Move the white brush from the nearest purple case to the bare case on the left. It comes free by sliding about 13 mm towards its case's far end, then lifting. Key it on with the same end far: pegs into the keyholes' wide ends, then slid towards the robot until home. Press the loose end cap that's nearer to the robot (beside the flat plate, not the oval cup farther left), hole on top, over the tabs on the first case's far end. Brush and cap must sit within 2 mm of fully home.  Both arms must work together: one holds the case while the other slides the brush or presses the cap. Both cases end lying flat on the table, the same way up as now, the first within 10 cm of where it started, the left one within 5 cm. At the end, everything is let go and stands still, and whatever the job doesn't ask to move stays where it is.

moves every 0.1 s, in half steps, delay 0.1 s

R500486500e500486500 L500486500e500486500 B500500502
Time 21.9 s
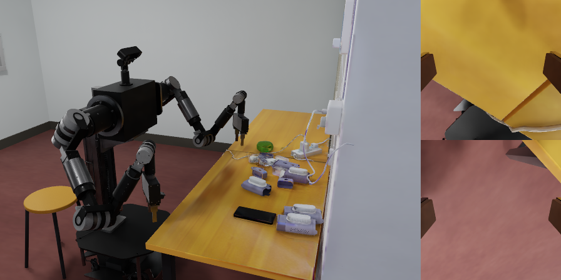C520 R438704584500600498536498407074e393696571 L543701792497600500532501405075e495692794 E500541

R500472500e500472500 L500472500e500472500
R502468499e493466505 L502468499e494466502
R500474500e495472504 L500476500e494472502
R501492497e488486507 L500492500e491486504
R498496501e493492503 L497494499e494492502
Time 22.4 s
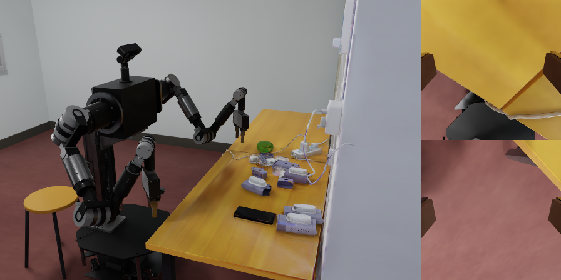C520 R438698584500600498536498407074e394692571 L543696792498600500532501405075e495688794 E500541

Re496498501 Le496498501
Re496496501 Le496498501
Re496496501 Le496498501
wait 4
R511496500 L499498492500502500500
R520494503 L497496482499504498500
R546488508 L495492459499508496500
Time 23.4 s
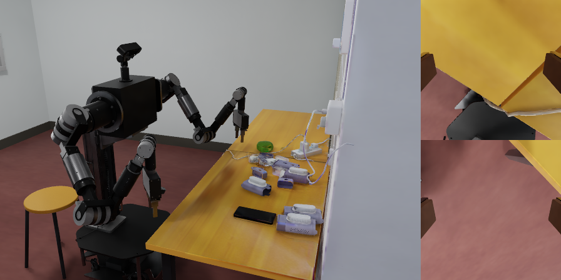C520 R440698584500600498536498407074e397690571 L543695790498600500531500405075e494687791 E500541

R567484512 L491488439498512494500
R591480518e562456506 L486484415497518493500
R611476521500502500500e573446512 L483480397496524491500
R617472525500510500500 L477480382494528490500
R618472531500516500500 L472480374494530490500e482490464
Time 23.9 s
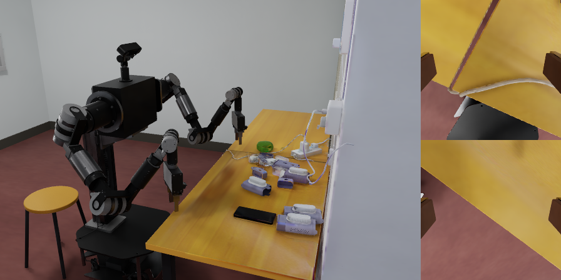C520 R467693589500600498532499405074e412680576 L539691765506600496512495401075e489685781 E500541

R607474537500530500500 L468480375496532489500e489492477
R599476543499542498500 L466482380495534487500
R580482550499560498500 L460484381495536487500
R563486557500576500500 L455484380495536487500
R540490559502584499500e541492593 L451486380494538485500e498494490
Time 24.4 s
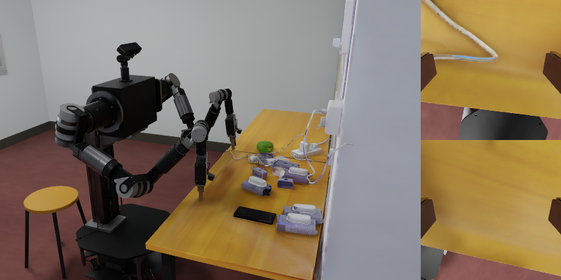C520 R492688601499600498481498402074e430670593 L529686731516598487478491403074e484683772 E500541

R522492560501590497500e528504594 L446488379493542483500e507492497
R516498563502592499500 L441490383493544483500
R514498559500592500500 L435492384493544483500
R514498559500592500500 L434494391493544483500e511486496
R514496559502592499500 L432494398493546483500e516484498
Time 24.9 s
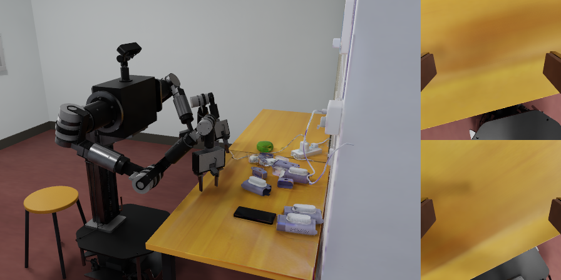C520 R497687616499600499410498457074e437669615 L512684698522593472438491422074e483680769 E500541

R514496559501590497500 L438496413493540483500
R514498559499590498500 L442498424494536485500
R513498555500588500500 L449500436496532489500e522480500
R512498553502582499500 L457500446496526489500e529474504
R510498548502572499500 L471498460496520491500
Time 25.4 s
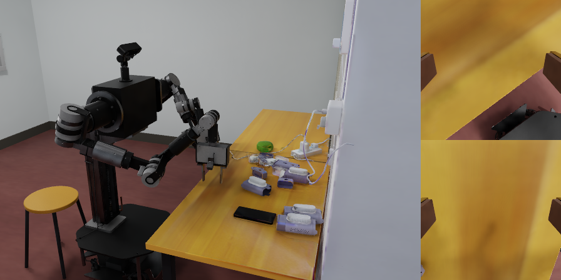C520 R501686631500600499410500543074e439667634 L497683677523588458415497447074e486676768 E500541

R510498543500564500500 L474498467498516494500
R508496538500554500500e503492518 L482498477498510494500
R506496532502546499500e501496504 L491498488500506496500e516484502
R505498519500536500500 L496500495e521484505
R504498516500528500500
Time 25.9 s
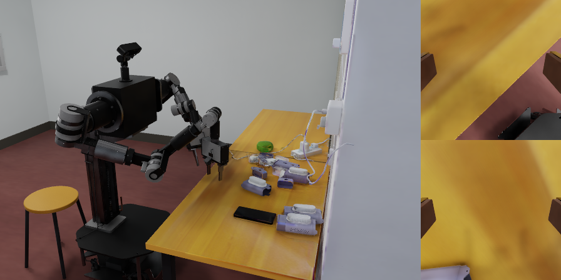C520 R503686640500600500442500581074e439664641 L492683671523587456411500455074e488673767 E500541

R503500512500520500500
R502500510500512500500e501502487
R501498504e502502482
Le509494505
Le509494505
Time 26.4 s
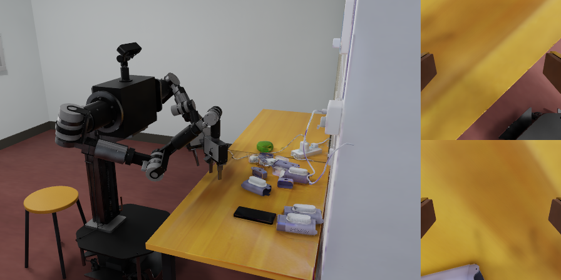C520 R503685642500600500451500587074e439664642 L492683671523587455411500455074e490673767 E500541

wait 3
B504504502
B507507504
B510511505
B513513506
B514515507
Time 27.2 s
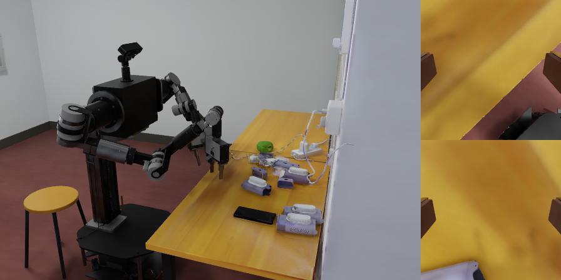C520 R506685643500600500451500587074e442664643 L495683673523587456411500455074e492672769 E500541

B514515507
B514515507
B514515508
B514515508
B514515508
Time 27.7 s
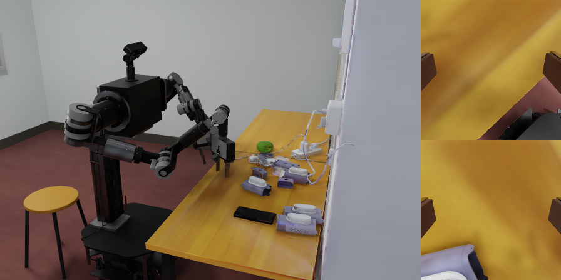C520 R513685648500600500449500586074e449664647 L502683678524587456412500453074e497672774 E500541

B514515507
B514514507
B514514507
B514514507
B514515507
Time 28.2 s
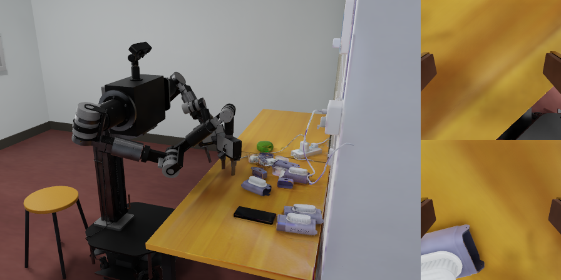C520 R520685653500600500448500585074e456664651 L508683683524587456412500452074e502672779 E500541

B514515507
B514515508
B514515508
B514515508
B514515507
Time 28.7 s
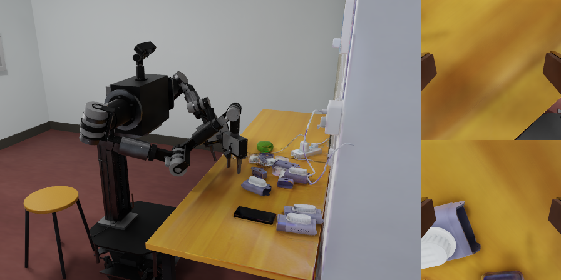C520 R526685658500600500447500585074e462664655 L514683687525587457413500450074e506672783 E500541

B514514507
B514514507
B514514507
B514515507
B514515508
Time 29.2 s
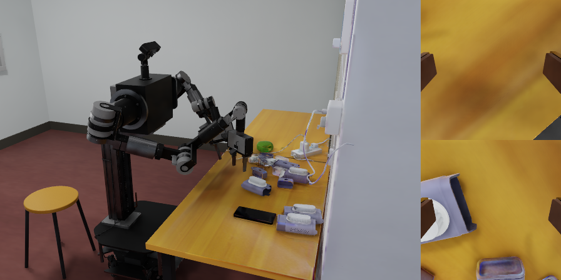C520 R533685663500600500445500584074e469664659 L520683692526587457414500449074e511672788 E500541

B514515508
B514515508
B514515508
B514514507
B514514507
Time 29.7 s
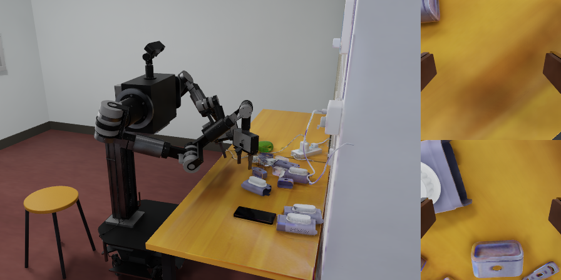C520 R541685670500600500444500583074e477664664 L527683698527587458415500447074e516672794 E500541

B514514507
B514515507
B514515507
B514515507
B514515507
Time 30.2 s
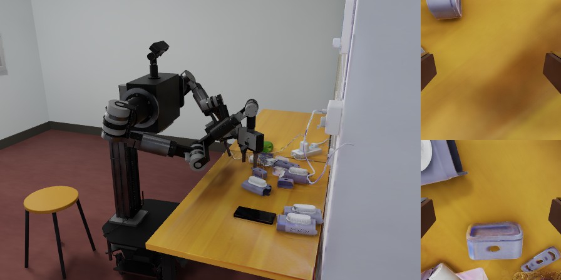C520 R547685675500600500442500582074e483664668 L533683703527587458416500446074e521672799 E500541

B514515508
B514514508
B514514508
B514514507
B514515507
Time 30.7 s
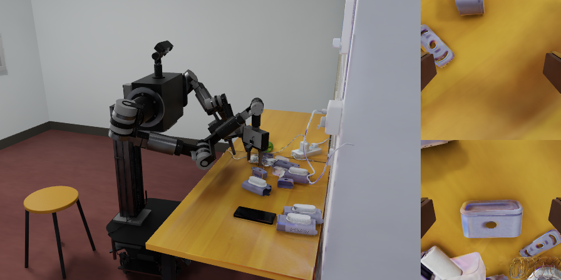C520 R553685680500600500441500581074e490664672 L539683708528587459417500445074e525672804 E500541

B514515507
B514515507
B510511506
B507507504
B504504502
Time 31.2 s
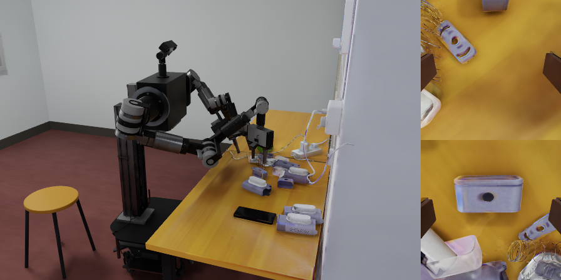C520 R560685686500600500440500580074e496664677 L545683714529587459418500443074e529672809 E500541

hold
hold
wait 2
R502512501
R504524501
R502542500
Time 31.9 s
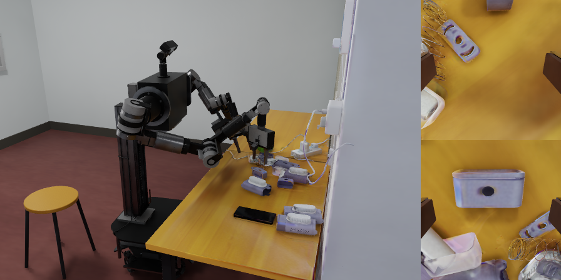C520 R561688686500600500440500580074e496665677 L545683714529587459418500443074e530672809 E500541

R501554498e489534480
R502540500e494526475
R501524498
R500512498
hold
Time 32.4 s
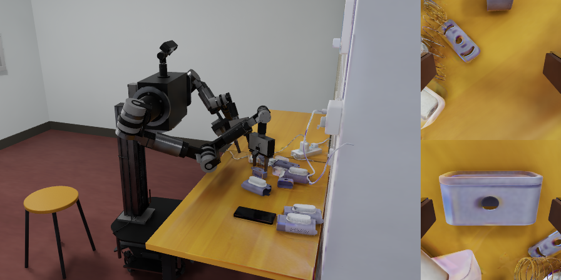C520 R561697686500600500440500580074e494670674 L545683714529587459418500443074e530672809 E500541

hold
hold
R500504500
R500510500
R500514498
R500516498
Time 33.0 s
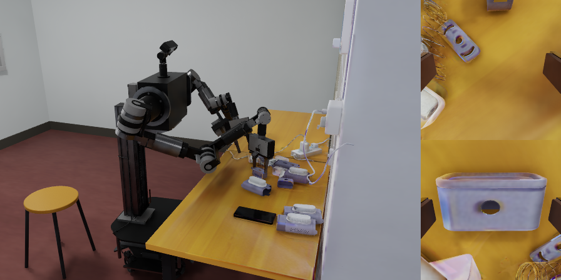C520 R561699686500600500440500580074e493672674 L545683714529587459418500443074e530672809 E500541

R498516500e497512480
R498514500e498512476
R501514496
R500512500
R500506500500500500460
